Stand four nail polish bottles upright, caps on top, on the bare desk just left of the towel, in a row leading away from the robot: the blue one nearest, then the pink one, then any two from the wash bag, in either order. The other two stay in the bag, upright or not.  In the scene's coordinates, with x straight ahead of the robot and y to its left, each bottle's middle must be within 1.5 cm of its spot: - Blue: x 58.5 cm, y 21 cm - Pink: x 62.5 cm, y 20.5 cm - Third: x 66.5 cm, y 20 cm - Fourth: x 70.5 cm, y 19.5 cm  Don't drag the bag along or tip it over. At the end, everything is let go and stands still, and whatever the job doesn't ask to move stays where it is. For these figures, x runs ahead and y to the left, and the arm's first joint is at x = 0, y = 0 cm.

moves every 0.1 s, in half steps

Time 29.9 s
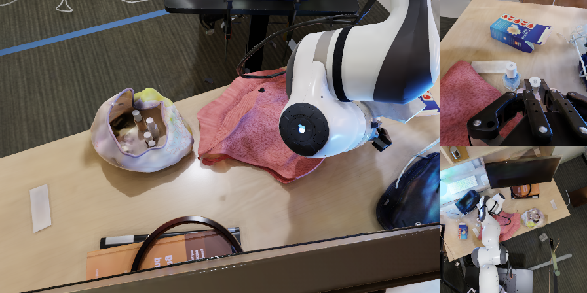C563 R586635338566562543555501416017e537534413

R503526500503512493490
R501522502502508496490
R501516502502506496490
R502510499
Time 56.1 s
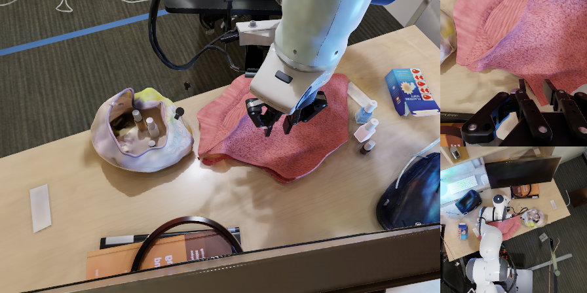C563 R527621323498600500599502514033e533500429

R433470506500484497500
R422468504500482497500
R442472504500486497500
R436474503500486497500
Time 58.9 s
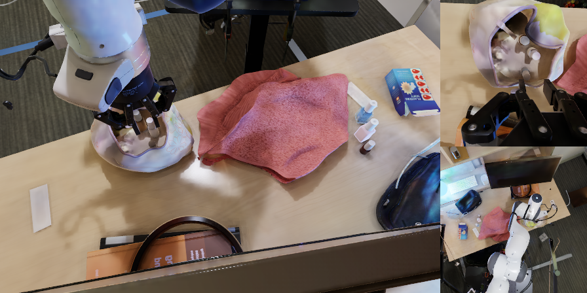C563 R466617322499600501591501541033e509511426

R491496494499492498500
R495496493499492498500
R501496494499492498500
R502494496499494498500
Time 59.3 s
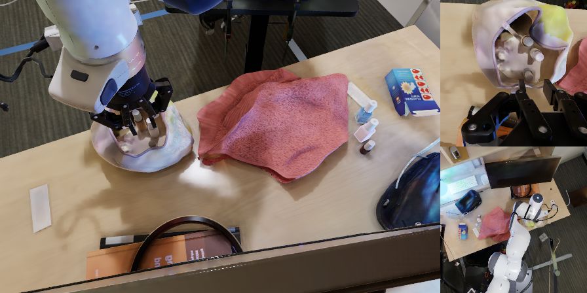C563 R465617321499600501591501542033e509512426

R502494496499494498500
R502494496499494498500
R500496497
hold
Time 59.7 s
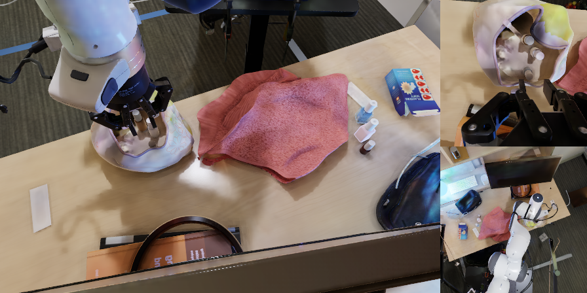C563 R465617321499600501590501544033e509512426

hold
hold
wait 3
R500514493
R495530486
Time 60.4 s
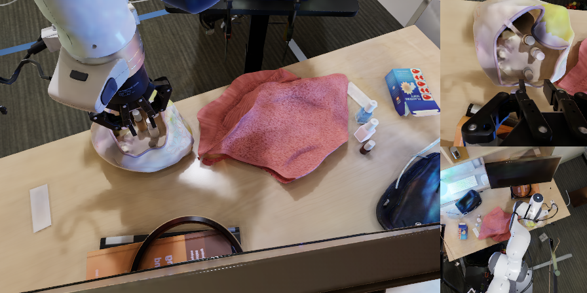C563 R465617321499600501590500544033e508513426

R495550486
R494562487
R495554489
R495548486
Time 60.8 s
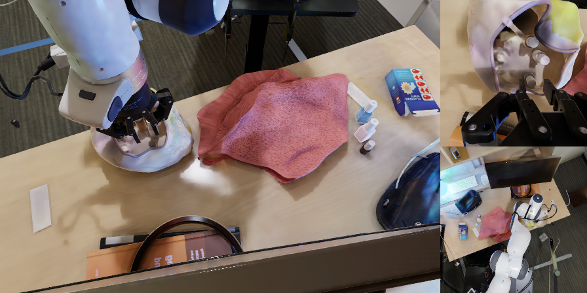C563 R465625321500600503590499544033e507517424

R496540483494500502500
R496534483493500500500
R497526485493500500500
R495522486494500502500
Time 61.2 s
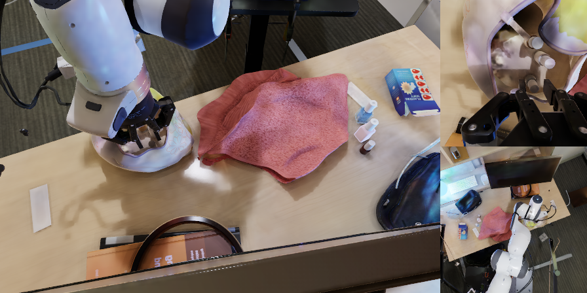C563 R465630321500600503590498545033e507520423

R495520486494500502500
R497520485494500502500
R497522485494500502500
R497516490492500503500
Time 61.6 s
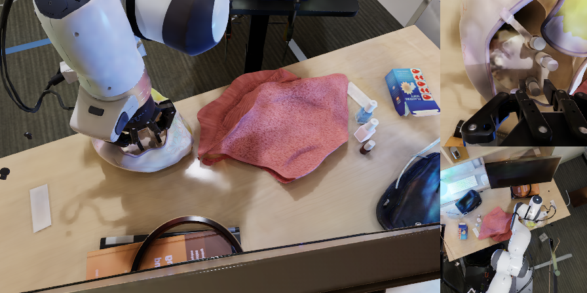C563 R465632321501600503589498545033e507521422

R498512494492502503500
R499506496494502502500
hold
hold
hold
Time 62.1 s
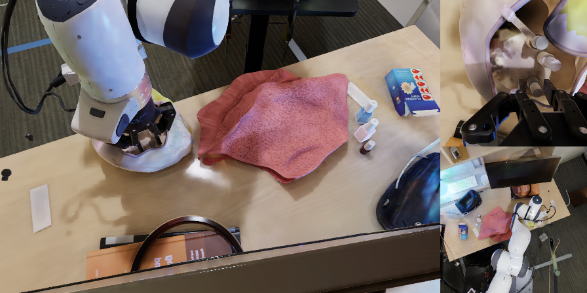C563 R465633321500600502589499545033e506522422

R503502500494502502491
R507502503496502501491
R508498504497500500468
R508494504497500500476
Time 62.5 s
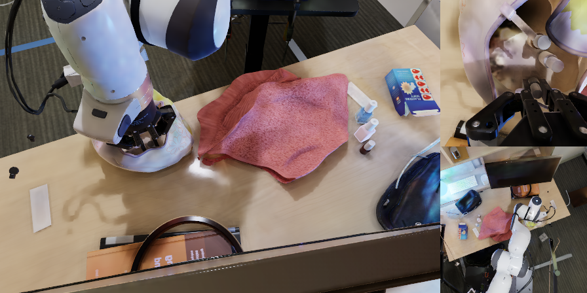C563 R465635320500600501589500545018e506522422

R505490504497502500478
R505490504498502501485
R506490505500502500485
R505490507500502500486
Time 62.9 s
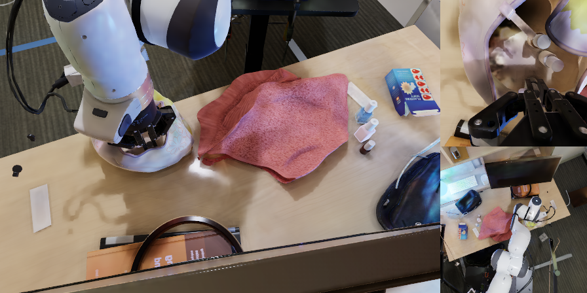C563 R465634320500600500589500545014e507521422

R503478518
R500466527
R500442527
R497420524
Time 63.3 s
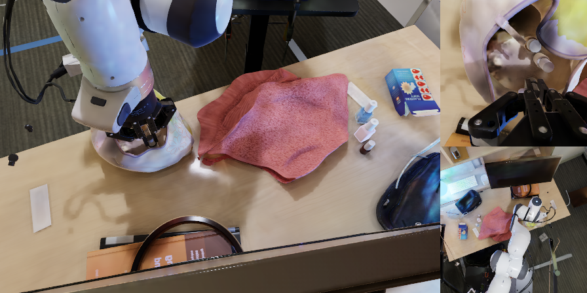C563 R465629322500600500590501544014e507516424

R500394517
R506378515
R534398517
R564426518
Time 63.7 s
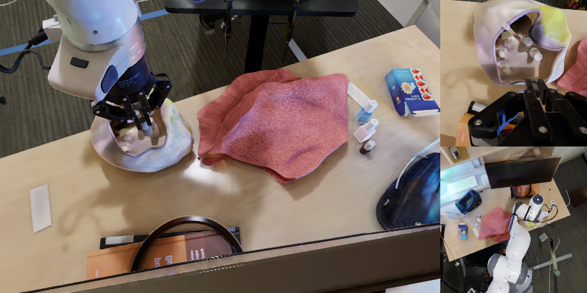C563 R466613322499600498590502544014e509507429

R585454516506502498490
R599484515506502498490
R601498514506504498490
R600506513506504501490
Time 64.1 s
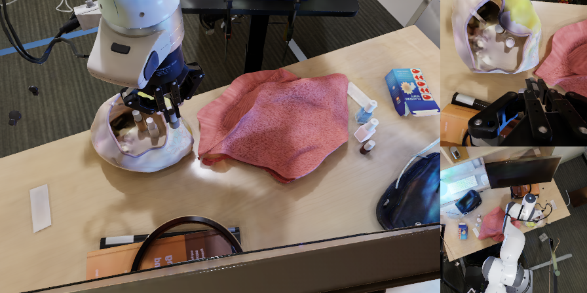C563 R481610323501600499590500544014e515502431

R567506509
R564506504
R566506500
R575508498
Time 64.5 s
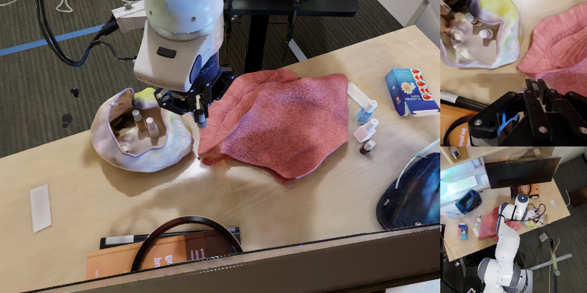C563 R493611324501600500590499544014e519499432

R559506497
R564508497
R565510495
R574512494
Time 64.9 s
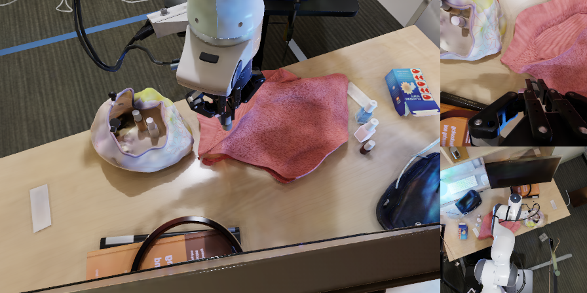C563 R505613324502600500590498543014e523498432

R556508492
R560510492499502506490
R562510490499504506490
R571514489499504506490
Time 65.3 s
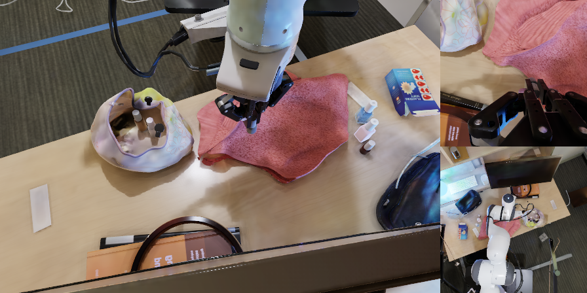C563 R517615324502600500590498543014e526498431

R553510492500502507490
R558512488500502507490
R561514486500502507490
R572518484499502506490
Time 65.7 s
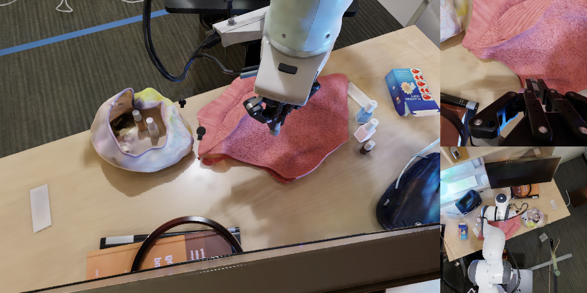C563 R528616324502600501591498542014e530498431

R554516483499502506490
R556520482500502507490
R559524480500502507490
R571530476500502507490
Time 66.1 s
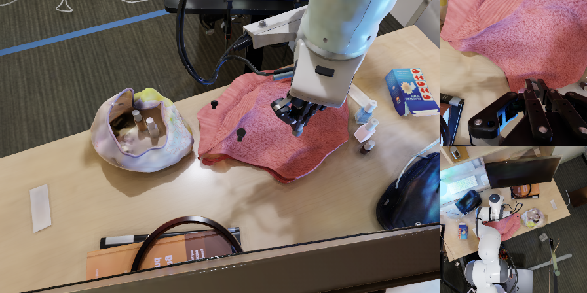C563 R539617324502600501591497541014e534498430

R556528475497500507490
R561528472497500507490
R563528468497502507490
R573530468499502506490
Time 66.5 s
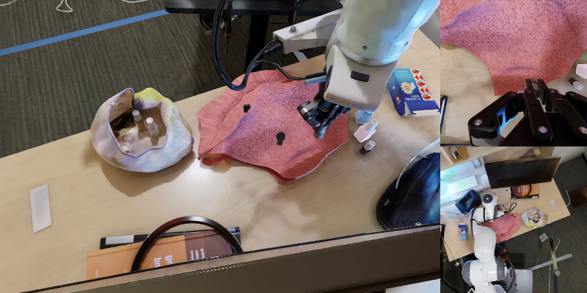C563 R550620324502600501591498541014e538499429

R555526466499502506490
R561528464499502506490
R564528462497502507490
R575530461497502507490
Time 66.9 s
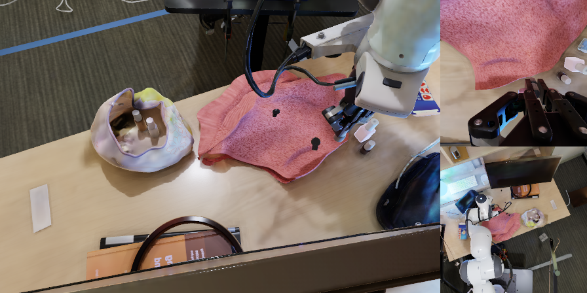C563 R561622323502600501591498541014e542502428

R559528463497502507490
R562532463499502506490
R565534464499502506490
R574538462499502506490
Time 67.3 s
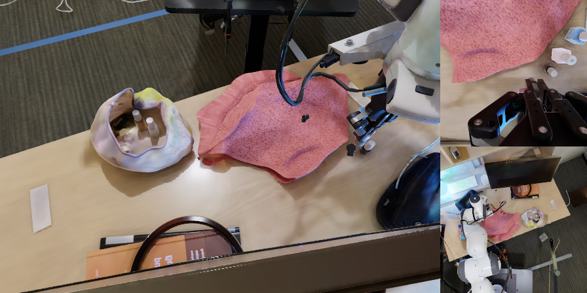C563 R572624322503600500591497540014e546505426

R572556464500502507490
R563570465500502507490
R546572468500502507490
R524574468500502507490
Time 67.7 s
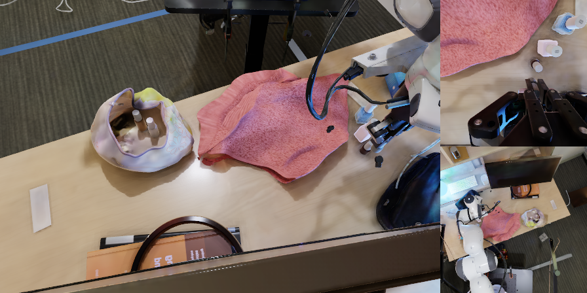C563 R583631322502600501592497540014e551511423

R507568465497502507490
R500562466497500507490
R497552468497500507490
R495544469497500507490
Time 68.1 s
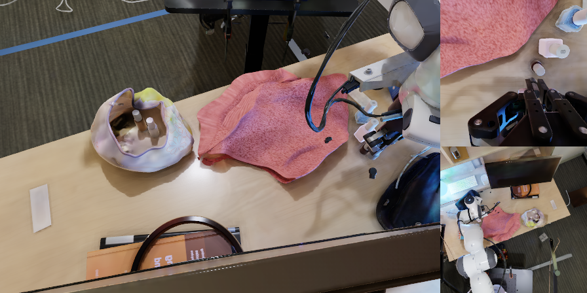C563 R584639321502600502592497540014e552516421

R496538471497500507490
R496534471496500505490
R495534472496500505490
R496532473497500507490
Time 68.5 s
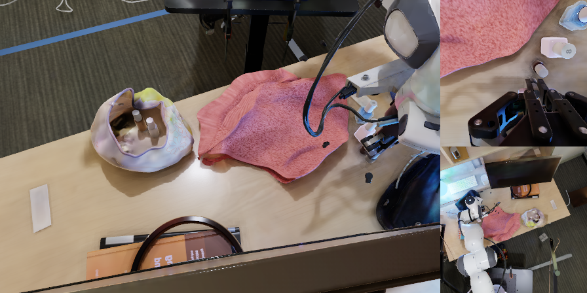C563 R584642321502600502592497540014e552518420

R493526480497500507490
R493522483497500507490
R493518483497500507490
R493516483497500507490
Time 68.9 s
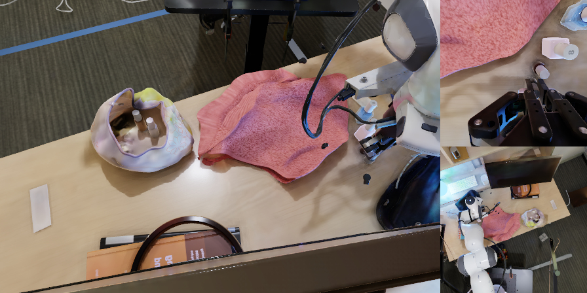C563 R584643321502600502592497540014e552519420

R493516483497500507490
R493516483497500507490
R493516483497500507490
R494514485496500505490
R497512485
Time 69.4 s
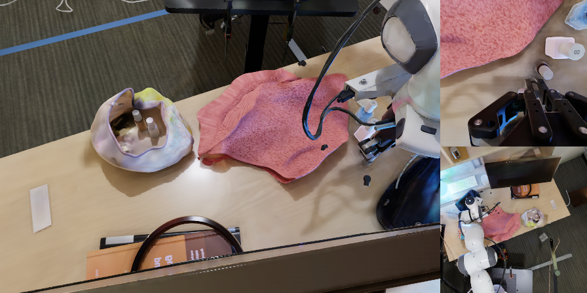C563 R583644320500600501592499540014e552520419

R499506488
R499502491
R499498496
hold
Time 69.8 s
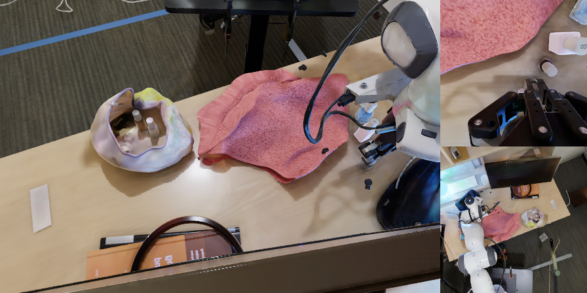C563 R583645318500600500592500540014e553522419

R498496504
R498498504
R498498504
R499498506
R499498506
R499498506
R499498506
R499498506
R499498506
R499498506
R499498506
R499498506
R499498506
R499498506
R500496503
R500496503
R500496503
R500496503
hold
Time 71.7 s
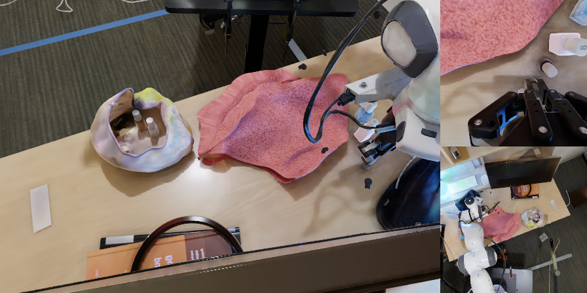C563 R583645319499600500592501540014e553521419

hold
hold
hold
hold
R502500499500500500519
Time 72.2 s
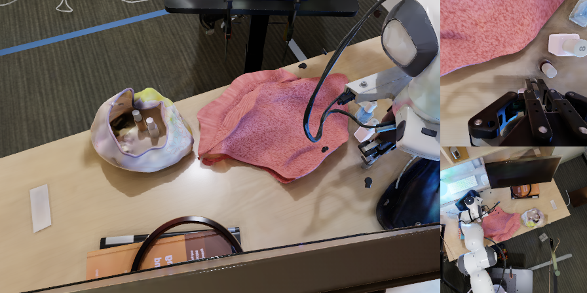C563 R583645319499600500592501540014e553521419

R502500499500500500519
R500500497500500500519
R500500497500500500511
R500484500
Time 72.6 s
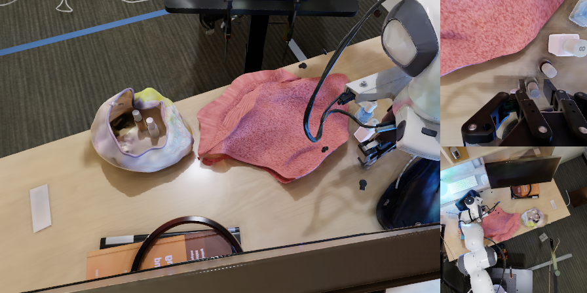C563 R583644319499600500592501540033e553521419

R501466502
R500440503500500500515
R499418506500500500515
R499396508500500500537
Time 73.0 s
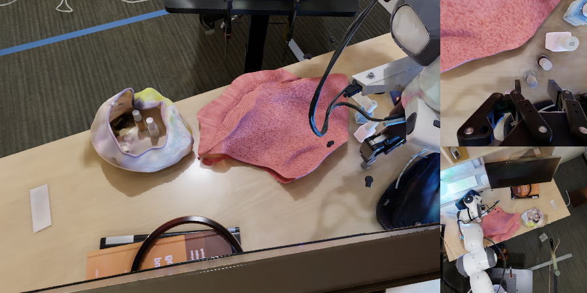C563 R583636318499600500592501540047e552517421

R500382510502500499527
R501382509502500499539
R503388505502500499532
R505428507500500497522
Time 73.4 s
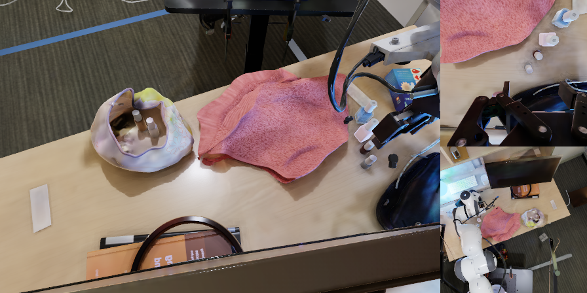C563 R582618318498600500592502540079e551509425

R506466505500500497513
R507496507
R507510507
R508512504
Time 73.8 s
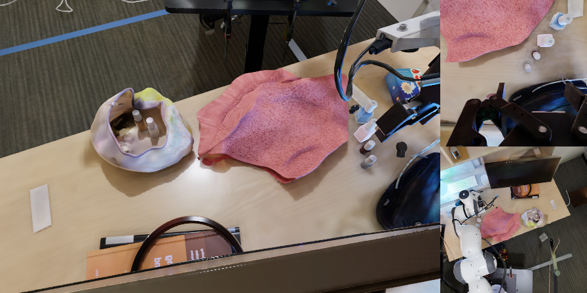C563 R582615319498600500592502540088e551506426

R510508500
R509504496
R507504495
R504504495
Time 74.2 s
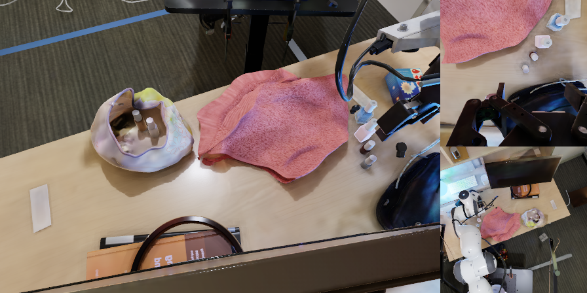C563 R583615320498600501592501540088e551506426

R503504493
R500504493
R500504493
R503504493
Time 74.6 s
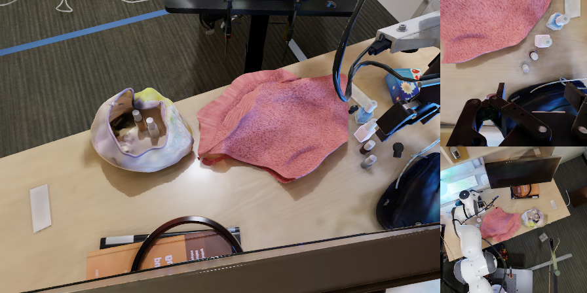C563 R583615319499600500592501540088e551506426

R502504496
R502504496
hold
hold
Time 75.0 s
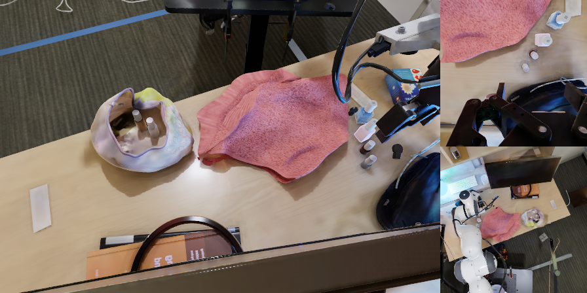C563 R583616319499600500592501540088e551506426

hold
hold
hold
hold
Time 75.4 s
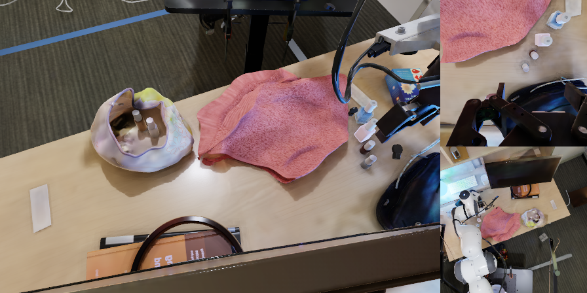C563 R583616319499600500592501540088e551506426

hold
hold
hold
hold
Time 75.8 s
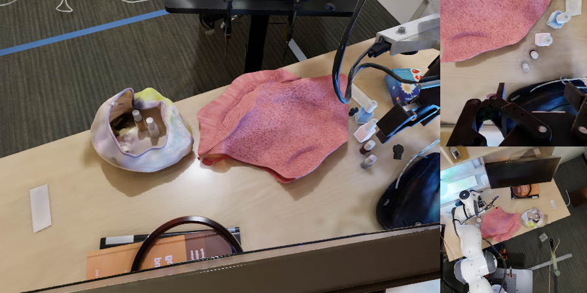C563 R583616319499600500592501540088e551506426

hold
hold
hold
hold
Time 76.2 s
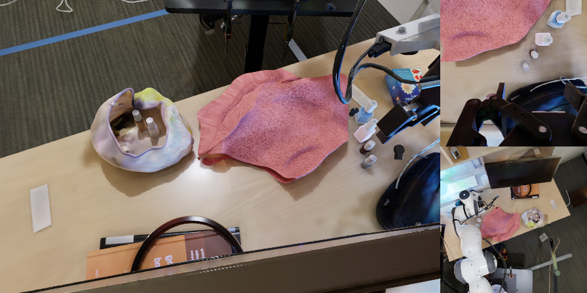C563 R583616319499600500592501540088e551506426

done
